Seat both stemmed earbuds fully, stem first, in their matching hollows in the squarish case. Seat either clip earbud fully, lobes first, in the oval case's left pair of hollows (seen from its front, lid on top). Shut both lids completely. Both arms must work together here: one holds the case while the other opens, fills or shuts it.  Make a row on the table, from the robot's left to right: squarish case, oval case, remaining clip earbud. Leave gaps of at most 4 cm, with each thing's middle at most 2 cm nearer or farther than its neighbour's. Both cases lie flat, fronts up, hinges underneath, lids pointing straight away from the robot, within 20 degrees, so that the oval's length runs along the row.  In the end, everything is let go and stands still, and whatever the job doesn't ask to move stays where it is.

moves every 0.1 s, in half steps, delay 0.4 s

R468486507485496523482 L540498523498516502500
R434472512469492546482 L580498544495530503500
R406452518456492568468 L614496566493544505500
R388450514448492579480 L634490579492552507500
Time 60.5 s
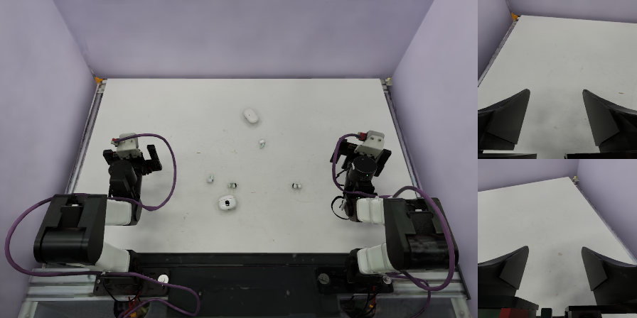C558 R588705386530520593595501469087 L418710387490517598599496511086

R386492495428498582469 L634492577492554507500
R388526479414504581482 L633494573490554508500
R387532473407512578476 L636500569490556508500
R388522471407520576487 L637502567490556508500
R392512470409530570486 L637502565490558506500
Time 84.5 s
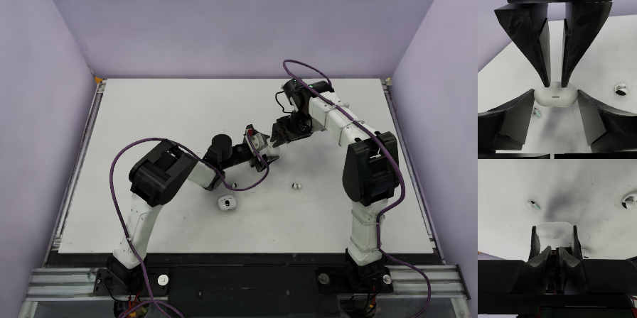C558 R526708391481597514534520408013 L526715392593503538536518409068

R506522510
R506526510
R508528510
R510534510
R510536508
R510538510
R508538508
R508532508
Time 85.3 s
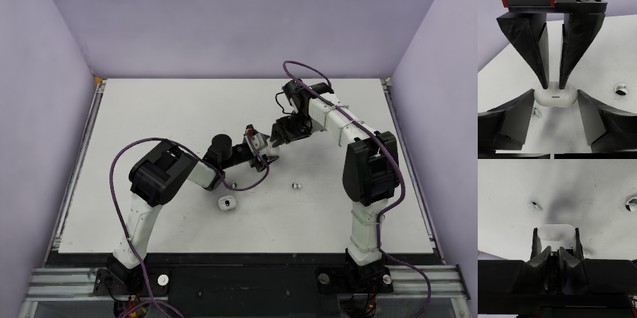C558 R526710392480597515534521408013 L526715392593503538536518409068

R507526506
R507520506
R507520504
R507520504
R507518504
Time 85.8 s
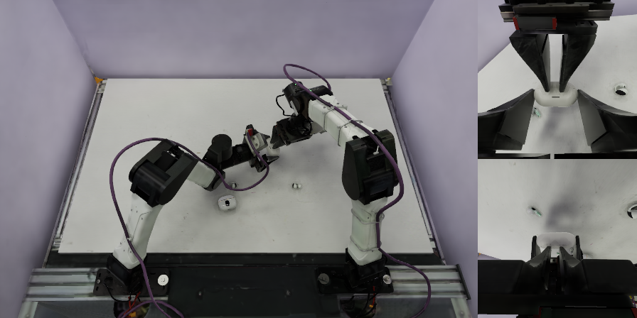C558 R527713392480597515534521408013 L526715392593503538536518409068

R507516504 L502496502
R508510502 L502492502
R509506504 L503488503
R509504504 L503486503505502497490
R507504504 L503486503505502497490
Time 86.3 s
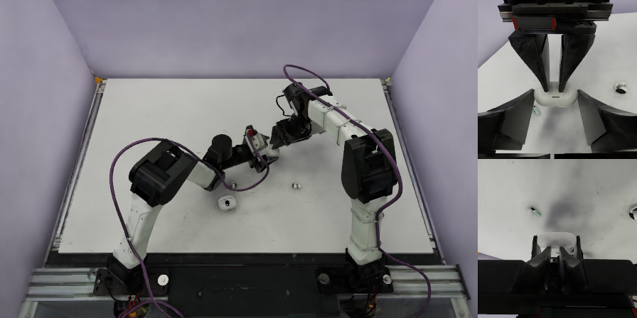C558 R526715392478597513535521409013 L525716392592505538537517408068

R507504504 L503486503505502497490
R508504502 L504486501505502497490
R506504501 L504486501505502497490
R513504505 L504486501505502497490
R519506508 L504486501505502497490
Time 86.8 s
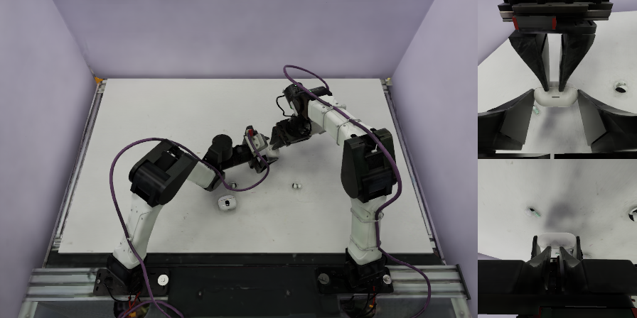C558 R526715393478597513536520409013 L525717392592506538537516408068

R523506509 L504486501505502497490
R525508510 L504486501505502497490
R517506508 L504486501505502497490
R505500503 L503492503
R502492502503494503500 L500506502
R505492505 L500506502
R511494507 L500506502
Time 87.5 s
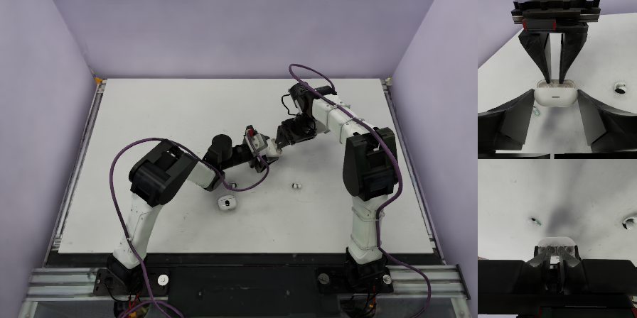C558 R531717394481597513534519408013 L526715392593504537536518408068

R514496509 L500506502
R513496507 L498506500
R511496507 L498506500
R507496506 L498506500
R505496505 L498504500
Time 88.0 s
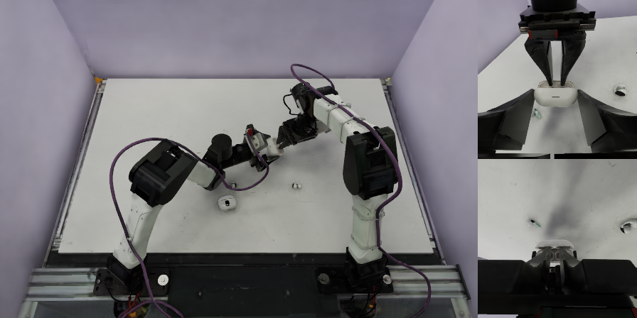C558 R532717395480597513536520409013 L526714392593503537536518408068

R499494504
R494492501
R492492500
R492492500
R492492500
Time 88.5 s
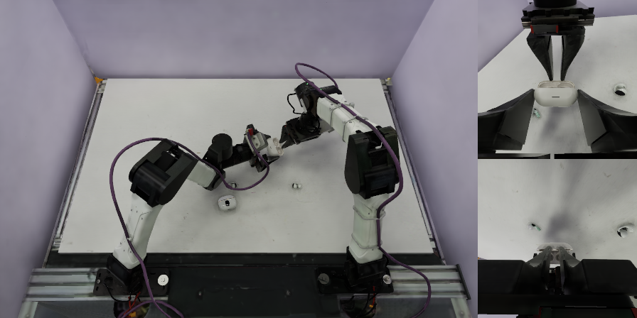C558 R535718396480597513536519409013 L526714392593504537536518408068

R494492501
R496494501
R498494502
R498494502
R498494502
R498494502
R498494502
R498494502
R498494502
R498494502
R498494502
R498496500
R498496500 L498504498
R498496500 L498504498
L500504498
L500504498
R512492503 L500504498
R523488507500502502500 L500504498
R530472505 L503504497500498500490
R531460499 L505506495500496502490
R523438491498498500500 L530508478509472506490
R508418481498494500500 L552510460514450509490
R461420483505480497511 L575504447522432511490
R421432487510466494511 L579496450528422510490
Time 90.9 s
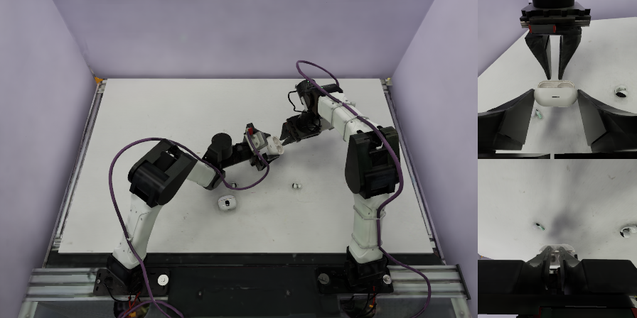C558 R535716398480597515535522409013 L526712393593502538537519409068

R386464470511448488520 L565480484532412503490
R369496454510436484513 L554466514533408497490
R385546427499428475519 L546464541531412489490
R407576412495426468511 L542478542525422487490
R426584400491426465514 L539474548523440479490
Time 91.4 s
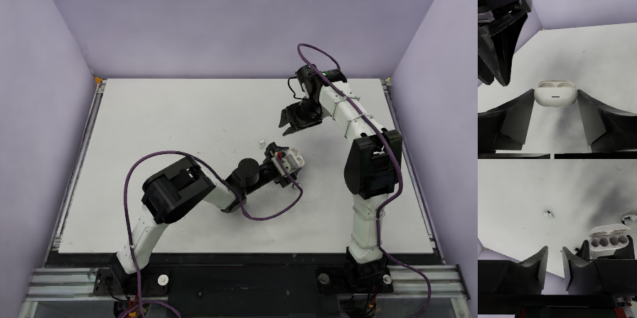C558 R527699400479595523545530416026 L545707376582496558556532423068

R436586392491424465507 L538466551525454473490
R444596383486424462505 L532460560526472465490
R449606378480424459500 L531458564530486459490
R460610393480434461500 L529460572530502456490
R471608408479442465500 L527462582535510454490
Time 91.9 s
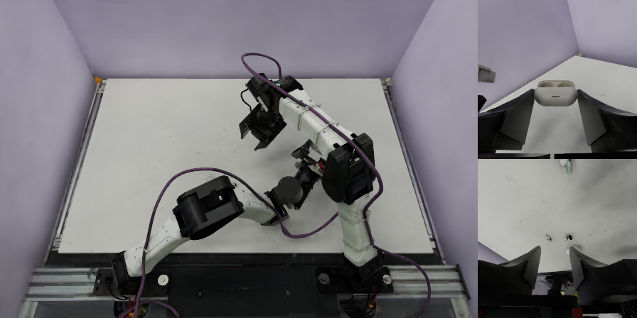C558 R504703387482596519578526443049 L558691380553470579584531455068

R492596443485462474500 L521496564524512475490
R507590471490476481500 L522534540511510496490
R515564489494488489500 L533572516496510518490
R519550496494494490500 L540570505494510519490
R517538498495496493500 L540572503492508519490
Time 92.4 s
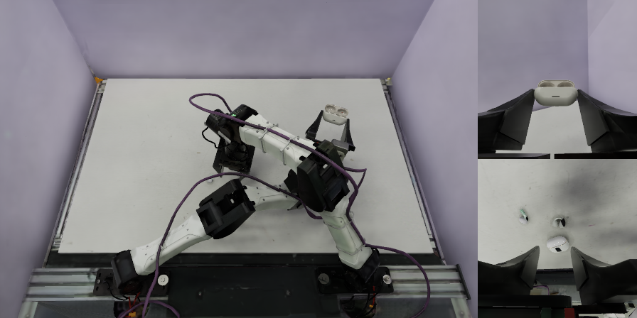C558 R490719366494600507598507481051 L562669391528435571594504466068

R515532499493498494500 L540572503492508519490
R515532495493498492500 L536568504492506519490
R516532493493498492500 L528556504493504515490
R516530493493498494500 L515530505496502509490
R513522495495500495500 L503504503
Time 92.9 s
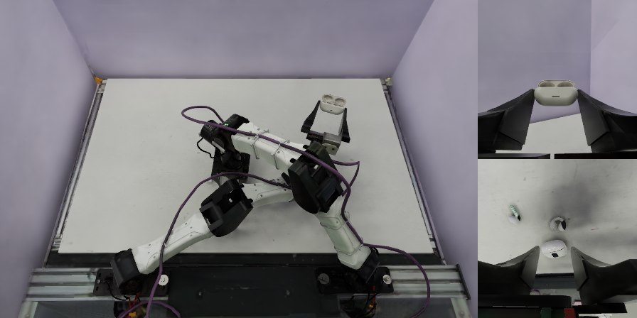C558 R489724364498600506599503488051 L561668395526430567594502465068

R506510501 L495488503
R501500504 L492482500
R501496504 L492484500
R499494504 L492488500
R498496502 L494488501
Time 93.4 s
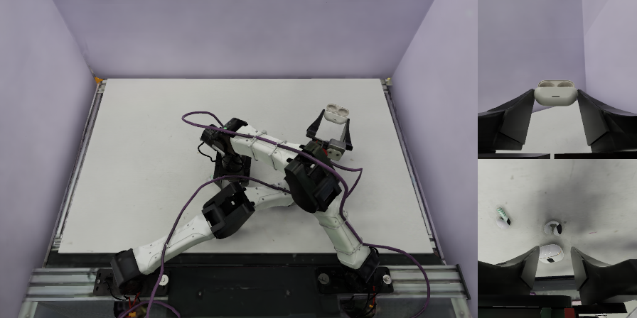C558 R491728363501600503599499489051 L566678395534436569592509462068

R498496502 L494488501
R498496502 L494488499
R498496502 L494488499
R498496502 L496490499
R498496502 L496492499
R498496502 L498492500
R498496502 L498494500
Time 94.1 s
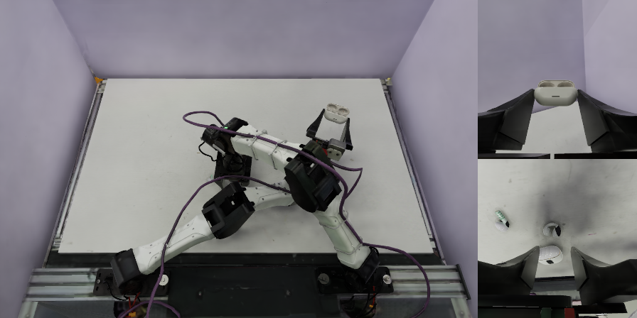C558 R491729363501600503599499488051 L566677395534436569592508462068

R498496502 L498494500
R498496502 L498494500
R498496502 L498494500
R498496502 L498494502
R498496502 L498496502
L500496500
L500496500
L500496500
L498496502
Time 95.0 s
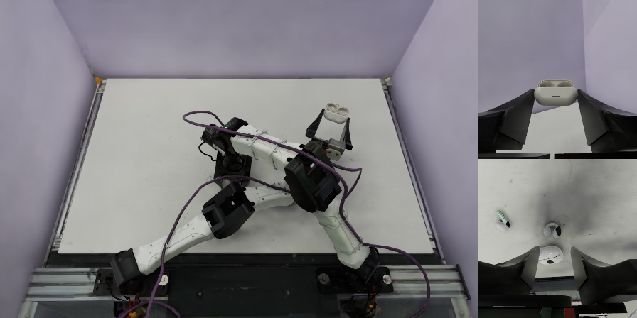C558 R491729364501600503599499488051 L566676395533435568592508462068

R499502514500498500500 L498496502
R498506528500496500500 L500496502
R498510536498494500500 L500496500
R508522528495492497500 L500496500
R517530514492492492500 L500496500
R518528500492492492500 L500496500
R512526492493494494500
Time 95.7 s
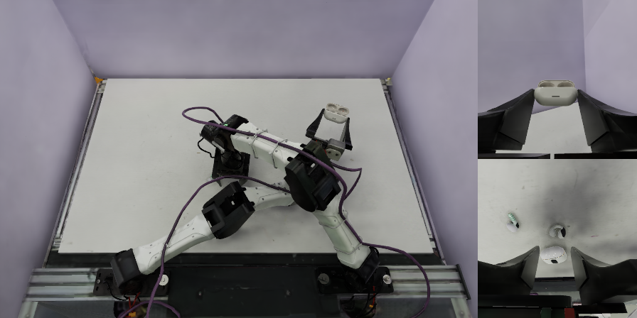C558 R489727367498600506599503489051 L566676395533435568592508462068

R509526488493494494500 L500496500
R509524488493496494500
R509530486493496494500 L500496500
R509536486493496494500 L500496500
R509534486493496494500
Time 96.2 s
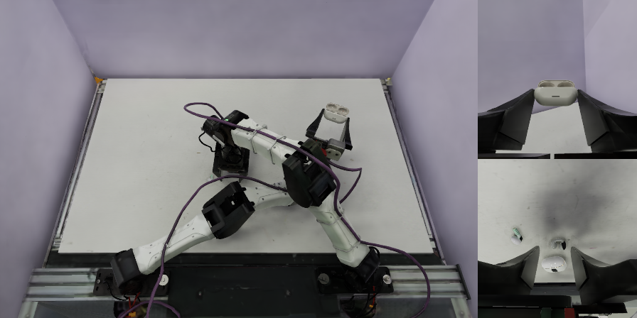C558 R490729372498600506600503491051 L565676395533435568592507462068

R510534484493498494500
R509530486493498494500
R509530486493498494500
R509526486493498494500
R509526486493498494500
R509524486495498495500
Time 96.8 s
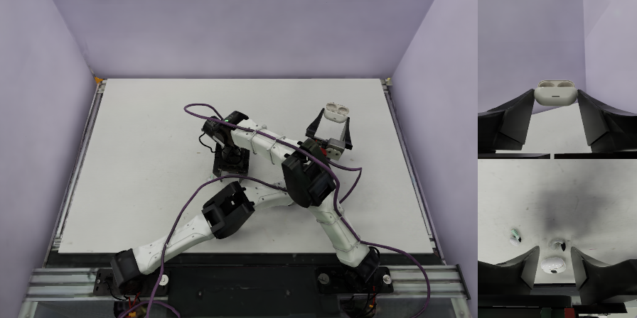C558 R490730372498600506600502491051 L565676395533435568592507462068

R505518489
R501508494
R496498501
R496496501
R498496500
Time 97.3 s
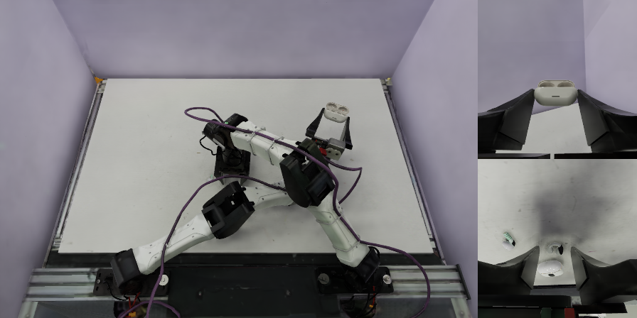C558 R491733370501600503600500491051 L565676395533435568592507462068

hold
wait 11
R498498502500500502486
R494500501500500502486
R494500499500500502472
R494500499500500502481
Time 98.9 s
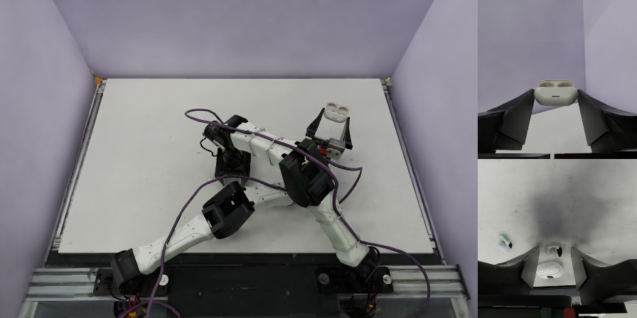C558 R491734370501600503600499491051 L565676395533435568592507462068

R496500501500500502487
R496500501500500502493
R496500501500500502493
R496500501500500502493
R496480501
